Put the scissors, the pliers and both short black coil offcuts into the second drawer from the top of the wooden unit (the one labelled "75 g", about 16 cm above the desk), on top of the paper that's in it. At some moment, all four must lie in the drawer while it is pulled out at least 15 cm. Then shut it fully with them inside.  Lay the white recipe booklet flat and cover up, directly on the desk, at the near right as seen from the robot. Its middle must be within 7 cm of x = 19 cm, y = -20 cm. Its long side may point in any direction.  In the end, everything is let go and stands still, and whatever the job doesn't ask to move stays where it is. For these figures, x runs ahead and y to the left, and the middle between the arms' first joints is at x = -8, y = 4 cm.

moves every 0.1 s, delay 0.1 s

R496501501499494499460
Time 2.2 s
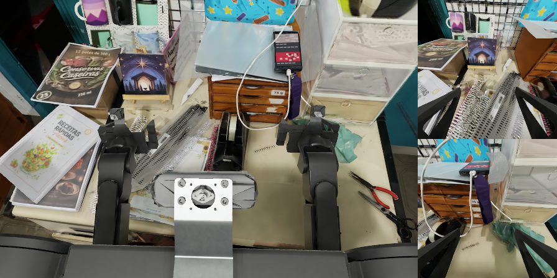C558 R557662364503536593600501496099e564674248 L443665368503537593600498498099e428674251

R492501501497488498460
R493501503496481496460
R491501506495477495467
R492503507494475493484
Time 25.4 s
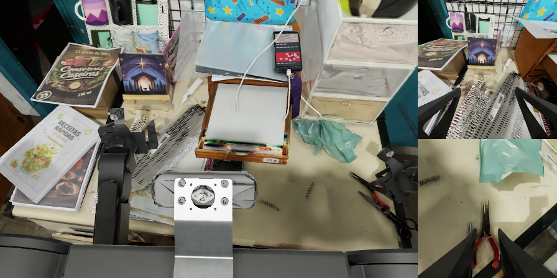C558 R613702335467586538573498568038e631618255 L443665368503537593600498498099e428674251

R497514500
R496513499
R495513498
R496514497
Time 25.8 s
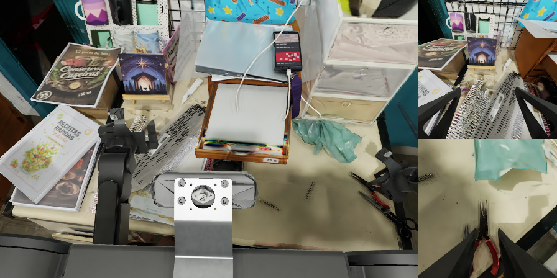C558 R614704336467586538573498568038e630621256 L443665368503537593600498498099e428674251

R496514497
R496512497
R495509496
R496507497
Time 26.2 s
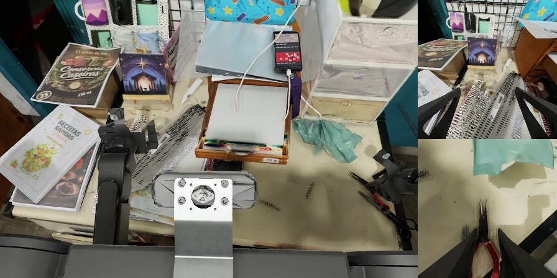C558 R614707336467586538573498568038e630622256 L443665368503537593600498498099e428674251

R495506497
R495506497
R495506497
R496506497
R498504498
R500502499
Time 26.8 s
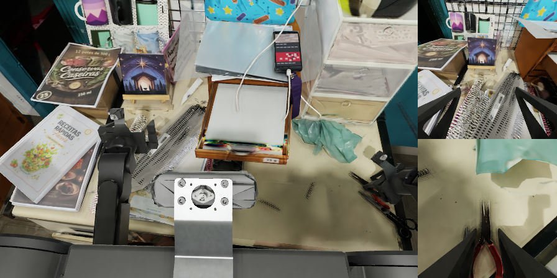C558 R613708336467587537573499568038e629623256 L443665368503537593600498498099e428674251

hold
hold
R500500500500500500462
R500499500500500500462
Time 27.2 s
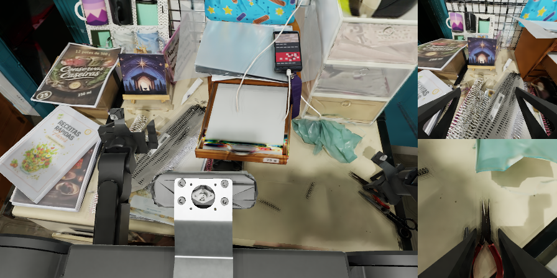C558 R613708336467587537573499568031e629623256 L443665368503537593600498498099e428674251

R500499500500500500477
R499499500500500500478
R500498500500500500478
R499498500500500501478
R500490500
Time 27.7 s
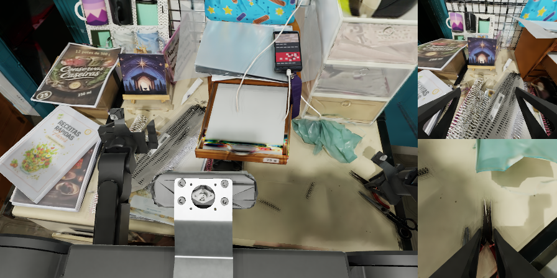C558 R613708336466587537573499568023e629623256 L443665368503537593600498498099e428674251

R500482500
R495467503501502499490
R495455504501504498490
R490450505502503499490
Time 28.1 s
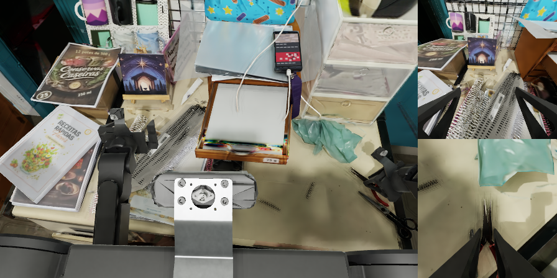C558 R610702336467587537576501565023e631620255 L443665368503537593600498498099e428674251

R486452506502503499490
R486462503502502499490
R488470502
R495483500
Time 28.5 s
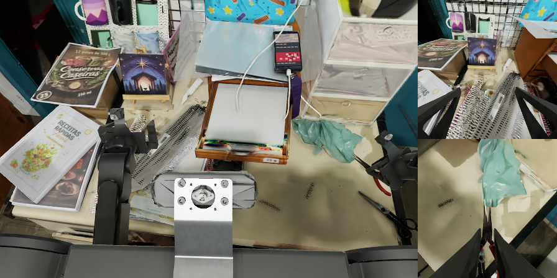C558 R606687339470586540580500560023e633613251 L443665368503537593600498498099e428674251

R500491500
R503495499
R504495499
R503495500
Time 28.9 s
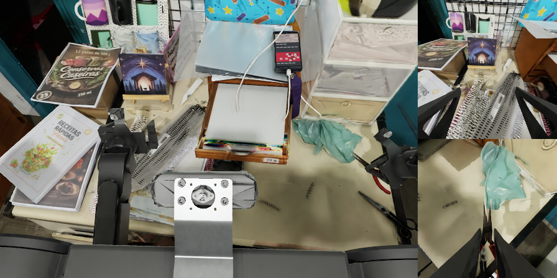C558 R605685339469586540579500561023e634612251 L443665368503537593600498498099e428674251

R501497500
hold
hold
hold
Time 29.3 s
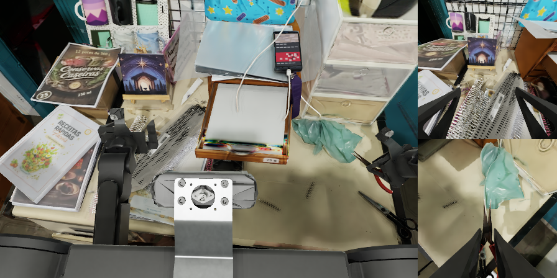C558 R605684339470586541579499561023e634611251 L443665368503537593600498498099e428674251

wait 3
R491494503500502500490
R483489507500503500490
R466478512501502501490
R455472516501503502490
R441463523504503504490
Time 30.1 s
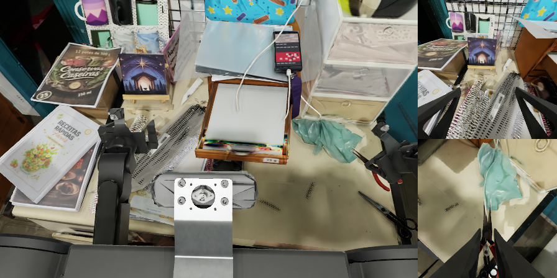C558 R601679340476589539584499555023e634612252 L443665368503537593600498498099e428674251

R434462523504503504490
R432462523503503504490
R432462523503502503490
R432469523504503502490
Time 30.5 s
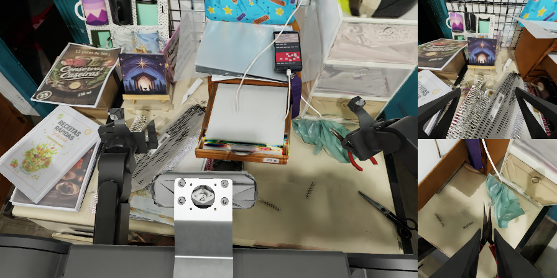C558 R582666349479589542589499546023e629623260 L443665368503537593600498498099e428674251

R432475523504504503490
R431487522502504504490
R433493523502505503490e461522555
R434498522501506502490e461514555
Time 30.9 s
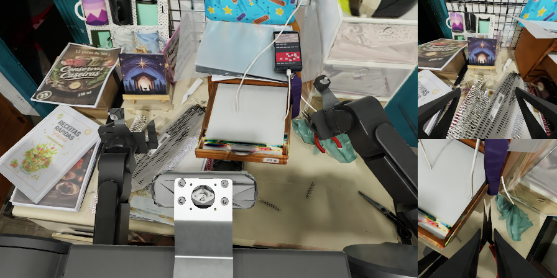C558 R561659358483587545593500536023e617636277 L443665368503537593600498498099e428674251

R438500520501505499490
R438502520501504501490
R442507519500505502490
R460512516500504501490e472498532
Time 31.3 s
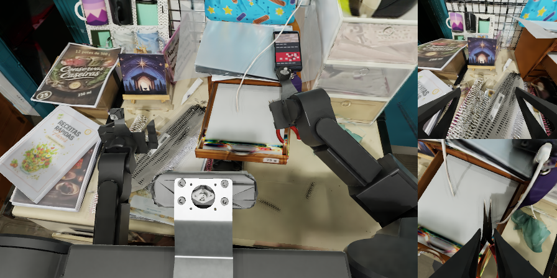C558 R540659366487587548596500526023e602642295 L443665368503537593600498498099e428674251

R473516512e486491523
R489518507500499497490
R495518507
R494513503
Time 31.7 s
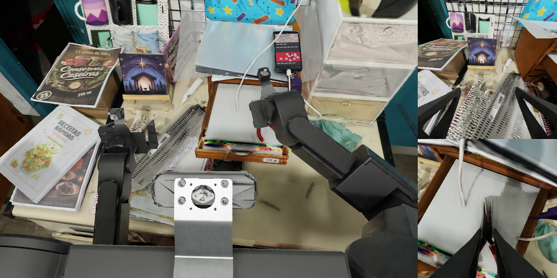C558 R531664370487586549597501524023e596642302 L443665368503537593600498498099e428674251

R495508501e497497506
R493504500e497496506
R494502501
R497497504
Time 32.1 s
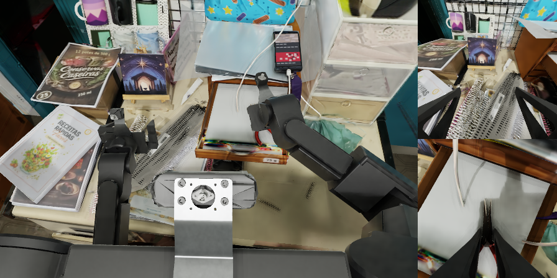C558 R530667369487587548597501525023e596641302 L443665368503537593600498498099e428674251

R497498504
R498499503
R499500502
hold
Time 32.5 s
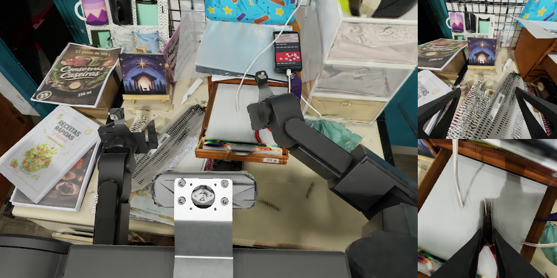C558 R530667370488587548597500524023e596641303 L443665368503537593600498498099e428674251

R498499501
R498499500
R498499500
R498500500
R498500500
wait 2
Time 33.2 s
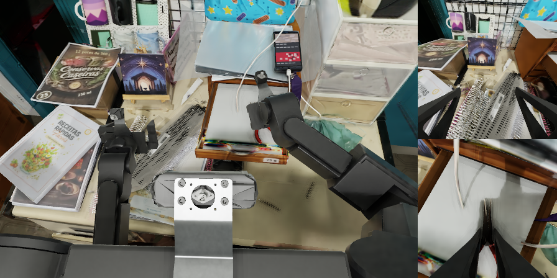C558 R530667370488587548597500524023e595641303 L443665368503537593600498498099e428674251

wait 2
R500500500500500500524
R500499500500500500524
R501489500500500500522
R501479500e507479514
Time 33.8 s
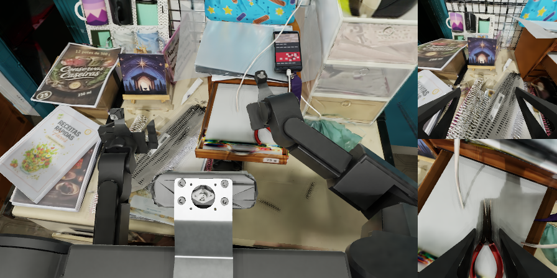C558 R530666370488587548597500524044e596640303 L443665368503537593600498498099e428674251

R517476492502497501500e528472501
R534479481503491500500
R561492470502491499500
R564498464502491501500
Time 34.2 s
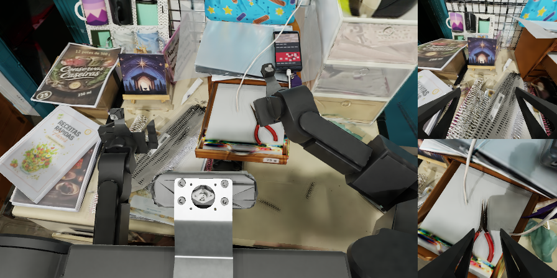C558 R535658367482585549595501532045e605631301 L443665368503537593600498498099e428674251

R563498460502490501500
R563497461502489500500
R564499463502490500500
R565504463501492499500
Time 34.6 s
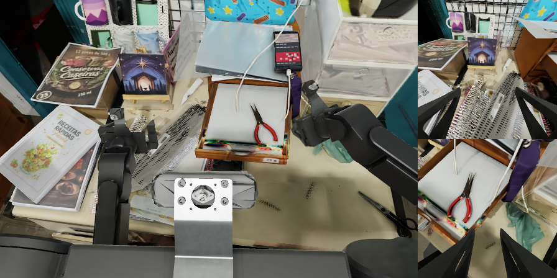C558 R556657353470582549587502549045e626619277 L443665368503537593600498498099e428674251

R564514463500494498500
R563521465499495498500
R564531467497497497500
R564535469497499497500
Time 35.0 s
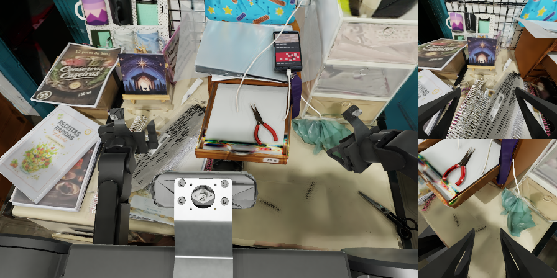C558 R576662339462579549580501560045e637597258 L443665368503537593600498498099e428674251

R562539468498499497500
R562541465497498496500
R562540465496498496500
R563537467497499497500
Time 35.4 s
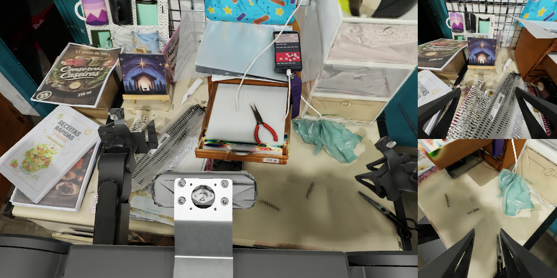C558 R594675328458577548576501565045e638584254 L443665368503537593600498498099e428674251

R563537467498499497500
R565537466498498496500
R556537471498499496500
R547538478498501496500
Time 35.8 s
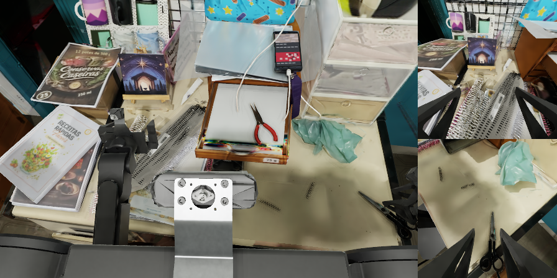C558 R614687316456577546571499570045e638585255 L443665368503537593600498498099e428674251

R520536487
R506533494497501500500
R500518497
R503506502
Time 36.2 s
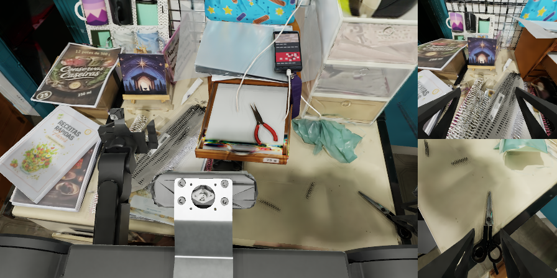C558 R621700311456579544571500570045e637593255 L443665368503537593600498498099e428674251

R505498501
R506497501
R505497500
R505497500
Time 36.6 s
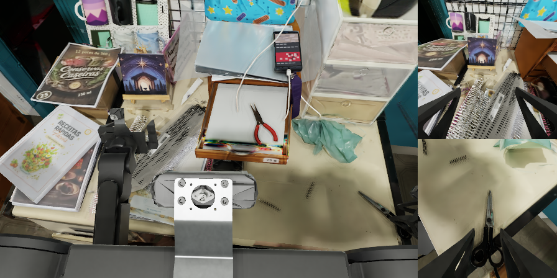C558 R621701311456579544571501570045e637595255 L443665368503537593600498498099e428674251

R503498500e500500495
R503498500e500500495
R502500499
R500502497
R499501498
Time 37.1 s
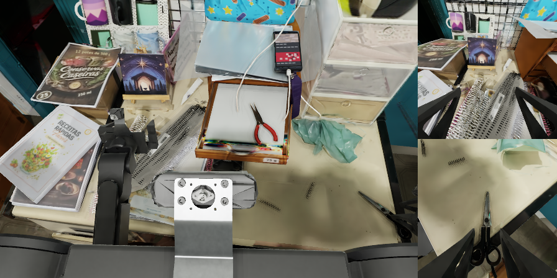C558 R622700312457578545572500570045e637595254 L443665368503537593600498498099e428674251

hold
hold
hold
hold
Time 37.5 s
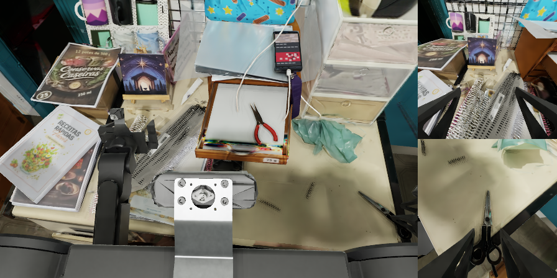C558 R622700312457579544572500570045e637595254 L443665368503537593600498498099e428674251

hold
hold
R496506502500501500500
R494511504500502500500
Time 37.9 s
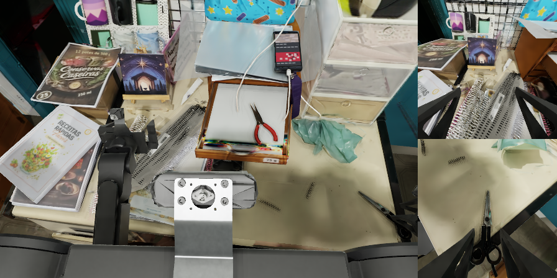C558 R622700312458579544572500570045e637595254 L443665368503537593600498498099e428674251

R492510504
R492510504501502501500
R497508504
R497509503
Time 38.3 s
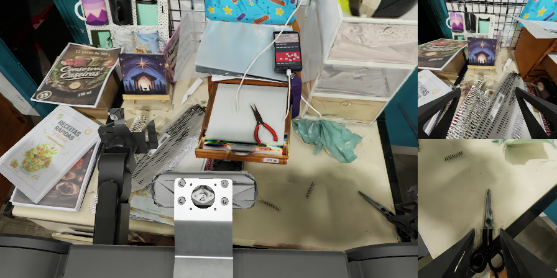C558 R620704312459579544573499569045e637598254 L443665368503537593600498498099e428674251

R497508503
R498508503
R499507504
R498508504
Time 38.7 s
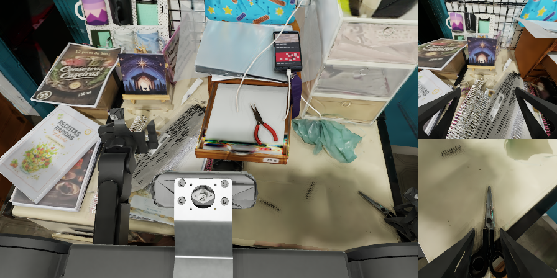C558 R620707312459580544573499568045e636601254 L443665368503537593600498498099e428674251

R497505504
R497502504
R499500504
R499500504
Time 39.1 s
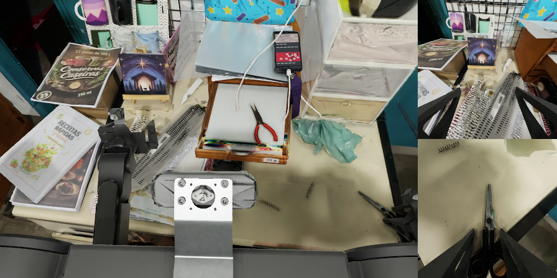C558 R620708312459580544573499568045e636602254 L443665368503537593600498498099e428674251

R499501503
R498502501
R498501500
hold
